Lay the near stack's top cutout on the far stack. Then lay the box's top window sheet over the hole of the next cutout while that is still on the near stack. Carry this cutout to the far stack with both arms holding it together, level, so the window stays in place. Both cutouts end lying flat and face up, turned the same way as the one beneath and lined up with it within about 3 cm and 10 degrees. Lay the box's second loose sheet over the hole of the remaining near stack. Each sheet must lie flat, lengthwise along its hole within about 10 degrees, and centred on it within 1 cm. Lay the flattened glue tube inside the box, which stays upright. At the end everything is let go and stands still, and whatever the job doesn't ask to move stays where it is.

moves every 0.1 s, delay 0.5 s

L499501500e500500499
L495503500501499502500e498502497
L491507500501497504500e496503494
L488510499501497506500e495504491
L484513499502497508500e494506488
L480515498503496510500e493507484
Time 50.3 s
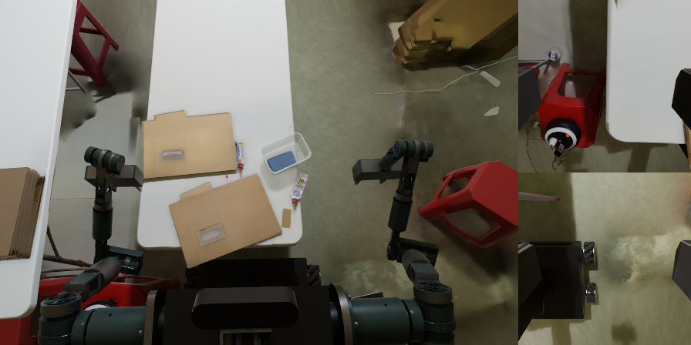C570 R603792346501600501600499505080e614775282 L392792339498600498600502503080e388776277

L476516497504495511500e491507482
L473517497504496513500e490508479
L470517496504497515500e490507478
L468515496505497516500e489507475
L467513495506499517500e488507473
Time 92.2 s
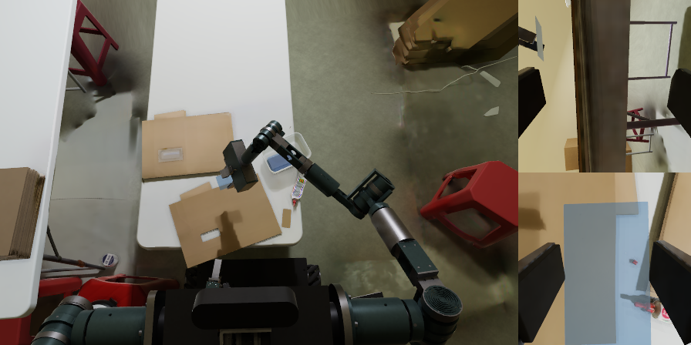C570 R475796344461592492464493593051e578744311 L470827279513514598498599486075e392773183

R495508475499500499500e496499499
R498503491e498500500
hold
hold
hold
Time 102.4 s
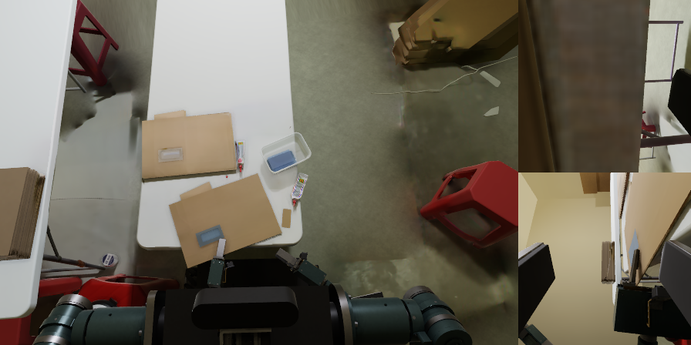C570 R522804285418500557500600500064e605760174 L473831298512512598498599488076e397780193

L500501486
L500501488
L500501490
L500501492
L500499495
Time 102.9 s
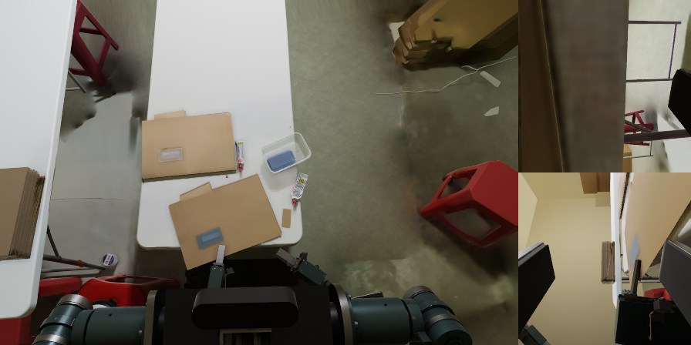C570 R522804285418500557500600500064e605760174 L473831292512513598499599488076e397778191

L500496498
L500493499
L500491500
L502489499502500500486
L504488498505500499486
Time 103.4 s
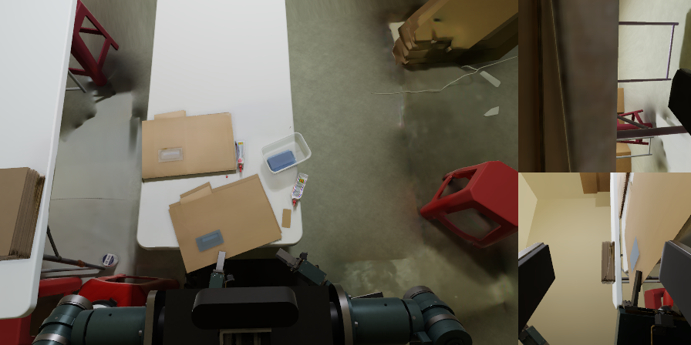C570 R522804285418500557500600500064e605760174 L473831286512513598499599487076e397777188

L505489497506500499480
L505489498506500499483
L505489498506500499480
L505489498505500499484
L503494499503500499494
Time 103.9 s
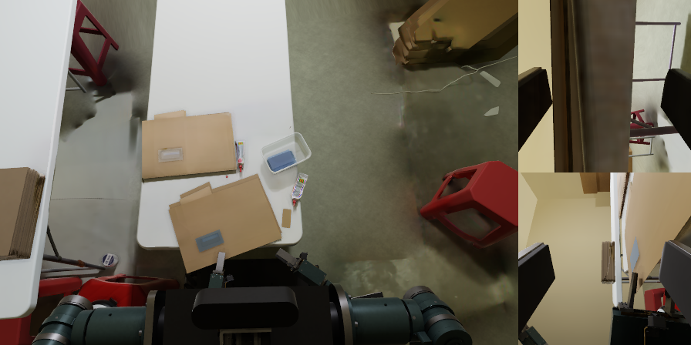C570 R522804285418500557500600500064e605760174 L473827286512511599498599489065e396776187

Le498502505
hold
hold
hold
hold
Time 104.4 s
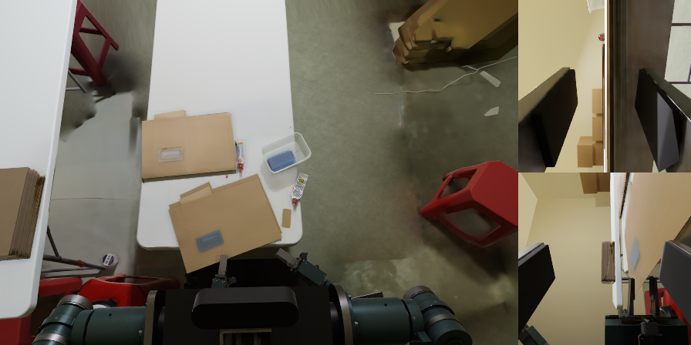C570 R522804285418500557500600500064e605760174 L476821284512501599500600499034e397778189

L500506500496500501540
L500512499492501502540
L499514499492501502521
L499514499492500501500
L500509499494500501500
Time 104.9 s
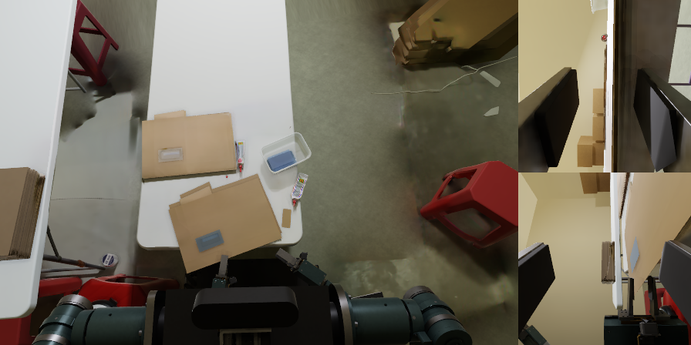C570 R522804285418500557500600500064e605760174 L476821284512500599501600500033e397778190

L498503505
L495502511
L494502512
L494502512
L494502512
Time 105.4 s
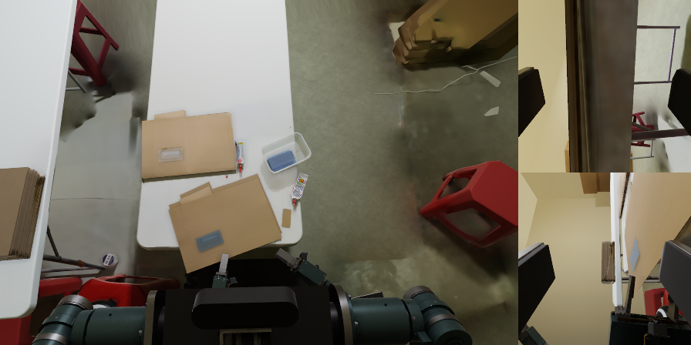C570 R522804285418500557500600500064e605760174 L476827284514513598498599487075e397777187

L494502513
L497501508
L500502505
L501505506
L500508504
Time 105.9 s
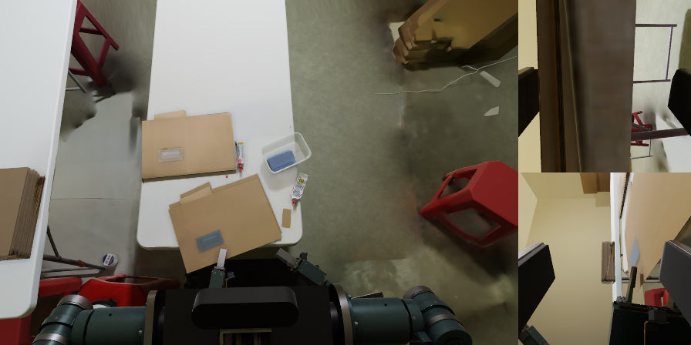C570 R522804285418500557500600500064e605760174 L474829289514515598498599486075e396777188

L500510501
L500506497
L500503494
L500502491
L500502488
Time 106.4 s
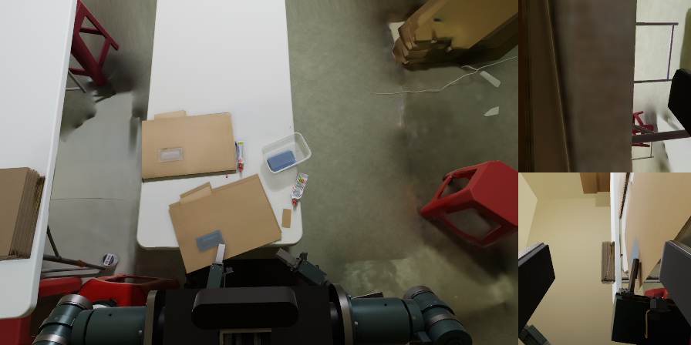C570 R522804285418500557500600500064e605760174 L473830293514514598497599486076e395778191

L500502487
L500502488
L500502491
L500502494
L500499497
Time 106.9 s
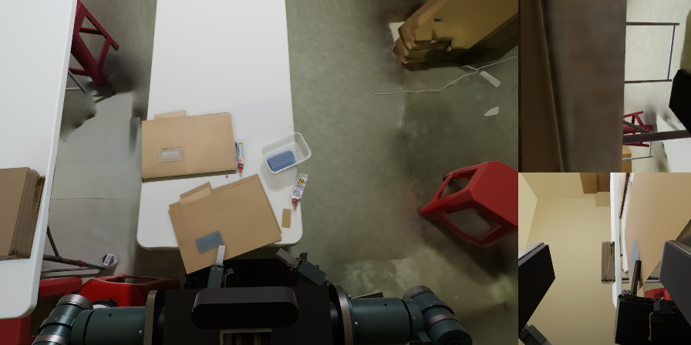C570 R522804285418500557500600500064e605760174 L473831291513513598498599487077e396779191

L500496499
L500493499
L500491499
L501489498503500499485
L504488496506500499485
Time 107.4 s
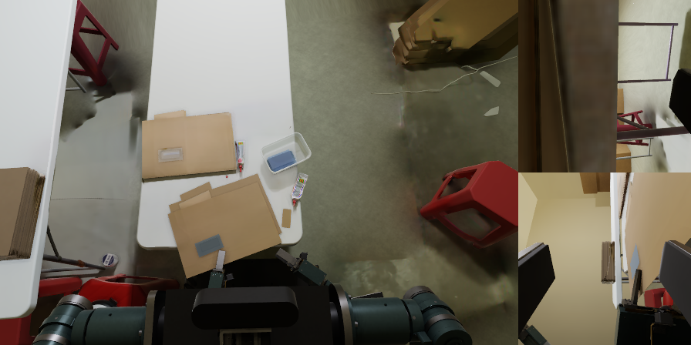C570 R522804285418500557500600500064e605760174 L473831287513513598498599487077e396778189

L505489495506500499480
L505488496505500499483
L505488497505500499480
L505488497506500499483
L503493498504501499494
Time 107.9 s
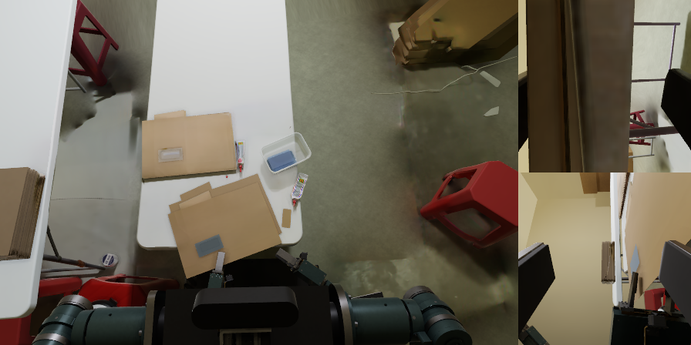C570 R522804285418500557500600500064e605760174 L473828286513511598498599489065e395777188

hold
hold
hold
hold
R500505499500500500486 L500500499
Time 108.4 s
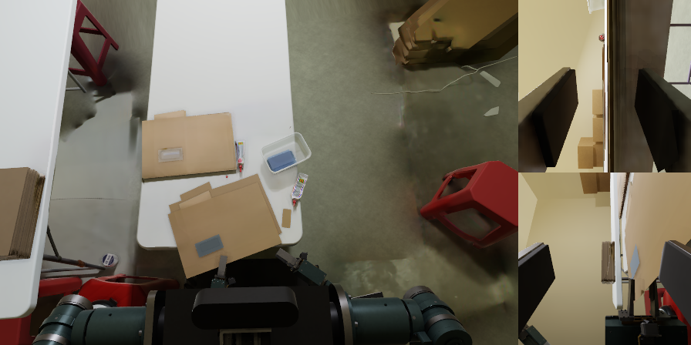C570 R522804285418500557500600500064e605760174 L475821284513501599499600499034e396778189

R501511497500500500486 L501500498
R501513496 L501500498
R501513496 L501500498
R501513496 L501500498
R501511497
R500511498500501500493 L500500499500500500467
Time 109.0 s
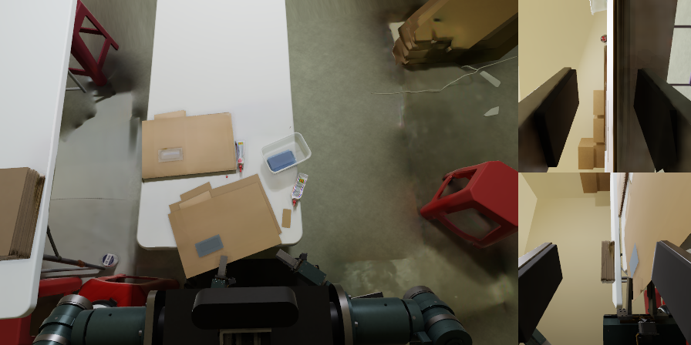C570 R523805284417500556500600500053e605760175 L476821284514500599500600500033e396778190

R500513499500501500493 L500500499500500500467
R500514500 L500500499500500500490
R500514500
R500513500
R500508500
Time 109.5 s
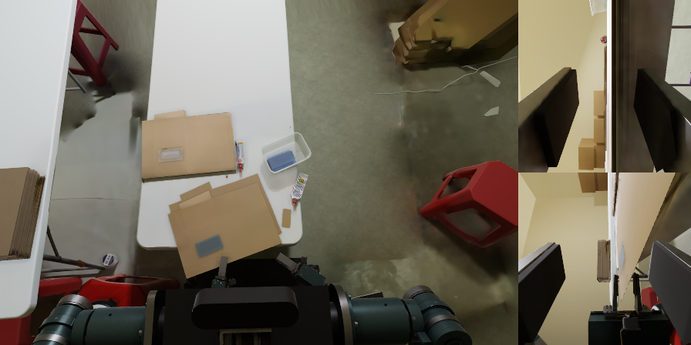C570 R523812282417500556500600500048e603761176 L476821283514500599499600500022e396778190

R495505503
R491505506
R491505508
R490503508501500500490 L501500499
R489501508500500500490 L501500497
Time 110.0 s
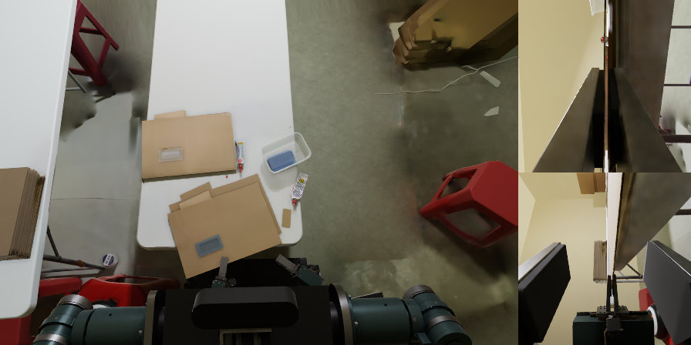C570 R523819282418500557500600500044e601764178 L476821283514500599499600500002e396778190

R489500508 L501500497
R490500507 L502500497
R490500508500500500495 L503500494
R489499508500500500495 L503500492
R492499505 L502500495
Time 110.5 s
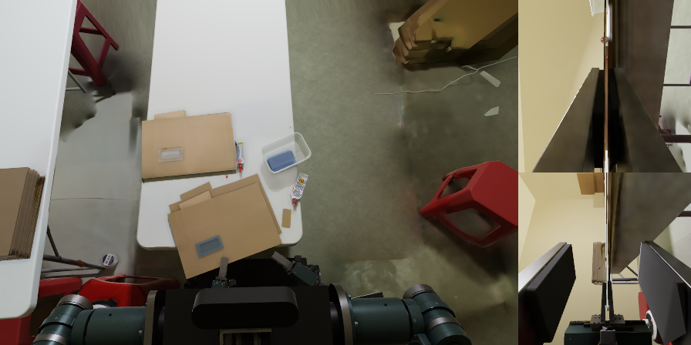C570 R519821285418500557500600500036e598767181 L476821283514500599499600500002e396778190

R496500503 L501500497
R497500503 L501501496
R498500502500500500469 L501501497
R499500500500500500469
R499500500500500500492
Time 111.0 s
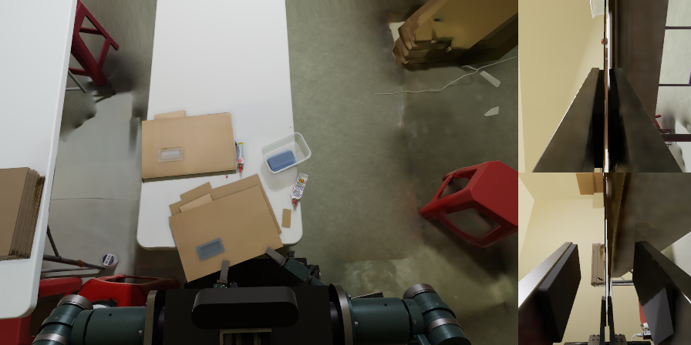C570 R513821289418500557500600500031e595769184 L477821280514500599499600500002e397777189

hold
hold
hold
R500498500 L500498500
R500496500 L500495500
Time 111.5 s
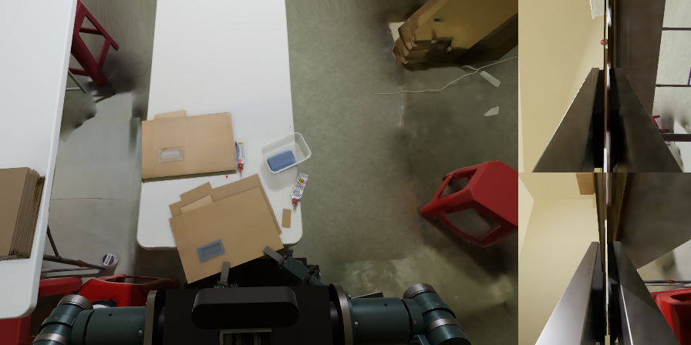C570 R512822290418500557501600500001e594769184 L478821279514500599500600500002e397777188

R500492499 L500491500
R500489500 L500489500
R500487500 L500487500
R500486500 L500487500
R500486499 L500487499
R500486499 L500486499
R500487500 L500486500
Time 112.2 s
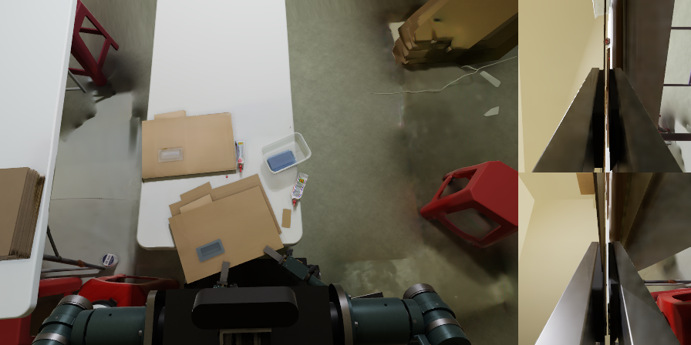C570 R512819290418500557500600500001e594768184 L477819279514500599500600500002e397777187

R500493500 L500492500
R500492499 L500493499
R500488500 L500488499
R500486500 L500486499
R500486500 L500486500
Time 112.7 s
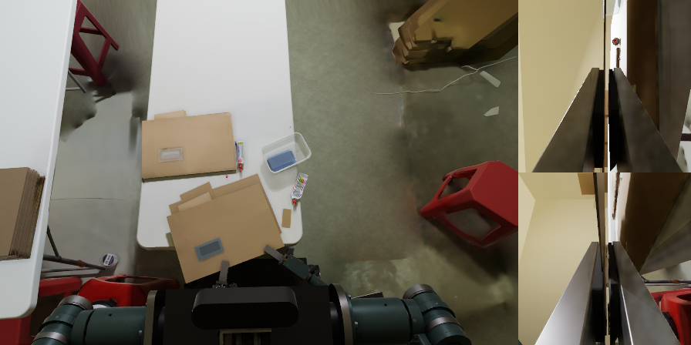C570 R512812290418500557500600500001e596766181 L477811279514500599500600500002e395774184

R500487500 L500486500
R500486500 L500487500
R500490499 L500491500
R500497499 L500496499
hold
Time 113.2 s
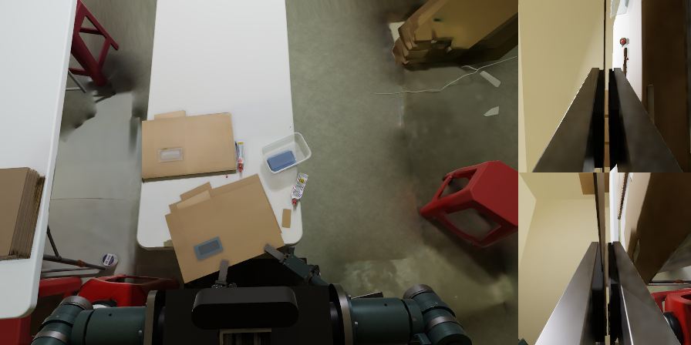C570 R512806290418500557500600500001e598764179 L477805279514500599500600500002e393773182

hold
hold
R497498505 L498498505
R495496509 L495496510
R494495510501501500499 L493496511500501500499
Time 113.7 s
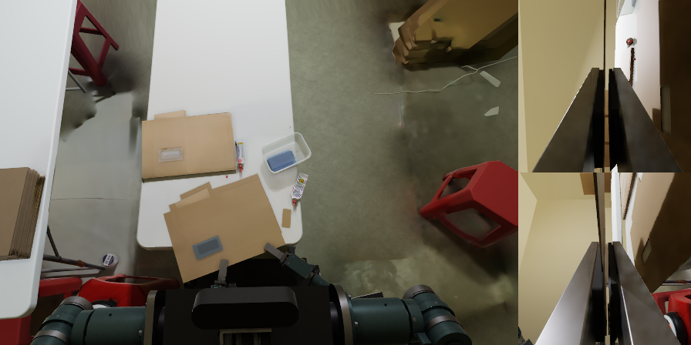C570 R512801290418500557500600500001e600763177 L477800279514500599500600500002e392771180

R494496509 L494496510
R494497509 L494497510
R494498510500501500499 L493499511500501500499
R494498511 L493499512
R494498511500501500499 L493499512500501500499e495498499
R494499511 L494499512e496498499
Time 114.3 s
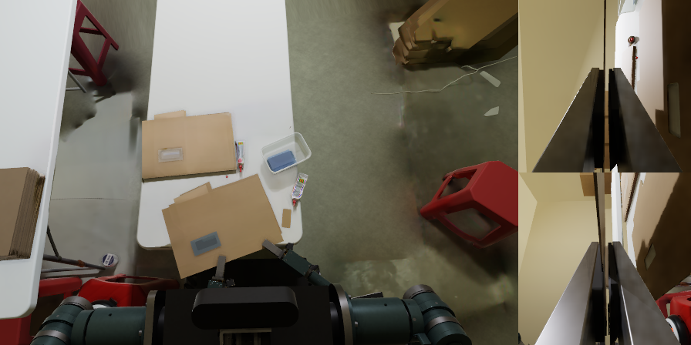C570 R510799294419500558500600500001e598764179 L475799282514500599500600500002e390771181

R493499510501501500499 L493499512500501500499
R494498511501502500499 L493499512
R495499508 L494499509
R495499508 L495499509500501500499
R494499510 L494499511
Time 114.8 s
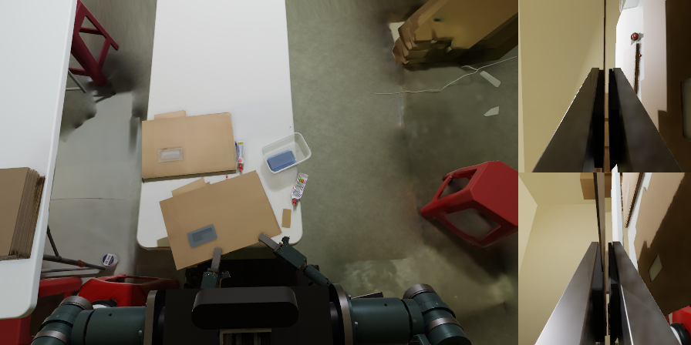C570 R507799299420501559500600500001e596767182 L472798289516500599500600500002e387772182

R493499511500501500499 L493499512500501500499
R494500511 L493500512
R494500511500501500499 L493500512500502500499
R494499511500502500499 L493500512
R493499510 L493499512e496501504
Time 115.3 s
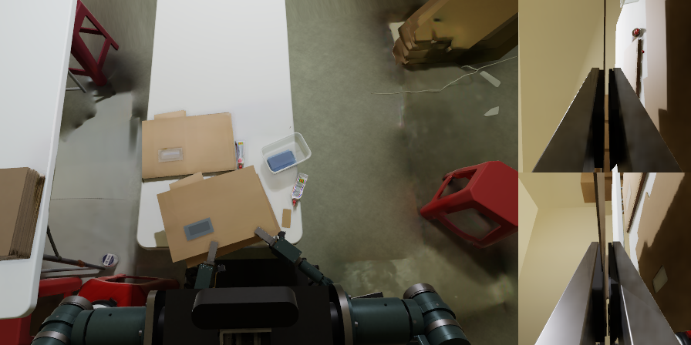C570 R504798304421500561500600500001e592769185 L468798294518501598500600500002e384772184

R495499508 L495499509
R495499508 L495500510501501500499
R494500510501501500499 L494500512
R494500511 L493499512
R493499511500501500499 L493499512500501500499
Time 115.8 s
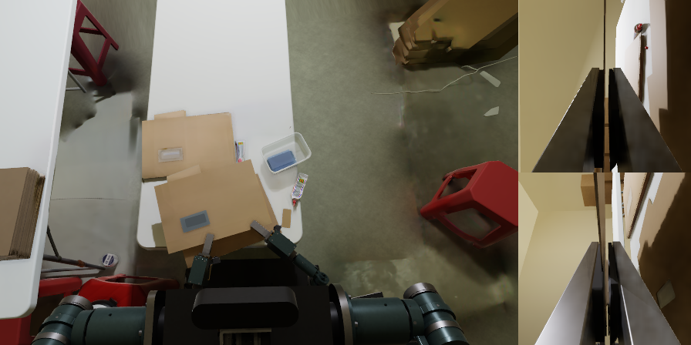C570 R500798310422500563500600500001e589772189 L465798300520501598500600499002e380773187

R493499511 L493500512
R494499511500501500499 L493499512500501500499
R494499511 L493499512
R495500508500501500499e502505508 L494500510500501500499
R495500508e503505509 L495500510e491502511
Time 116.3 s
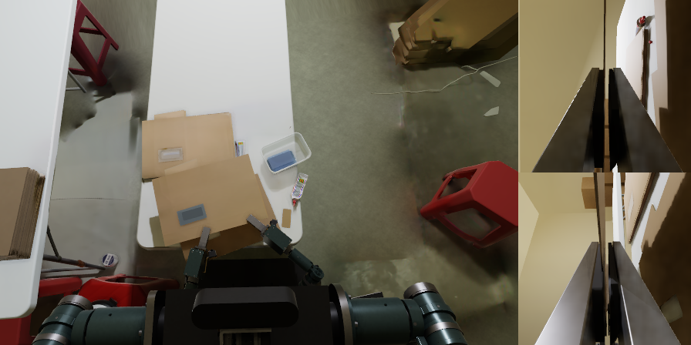C570 R497798315423500564500600500001e585774193 L461798306522500598500600500002e378774190

R493500509500501500499 L494499511500501500499
R493499511 L494499512
R494499511 L493500512500501500499
R494499511501501500499 L493500512
R493500511 L493499512501501500499
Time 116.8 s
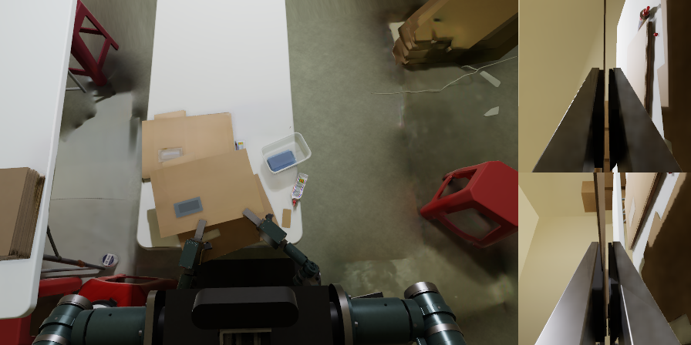C570 R494798320424500565500600500001e583776197 L458798312523500597500600500002e374775193

R493500511500502500499e503506512 L493499512
R495499508e506506510 L495499510500501500499
R495499507 L495499510
R494500510 L494500512500501500499
R493500511500501500499 L494500512e489500514
